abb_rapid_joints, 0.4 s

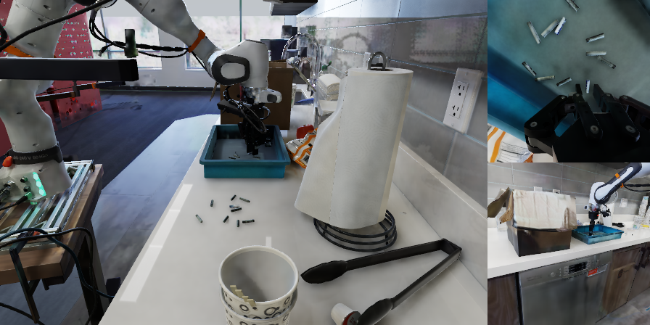R joints -9 31 5 -103 -3 134 -27, 652 -47 16, 0 0 -100, -40 91 0, 26. Camera 383 -968 380, 23 89 -39, 97 -25 0
MoveAbsJ [-9.1,30.8,5.3,-103.0,-3.2,134.3,-26.6], vmax, fine, tool0;
g_MoveTo 26.4;

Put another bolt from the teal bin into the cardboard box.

MoveAbsJ [-9.3,30.4,5.6,-103.0,-3.1,133.5,-26.6], vmax, fine, tool0;
g_MoveTo 0.0;
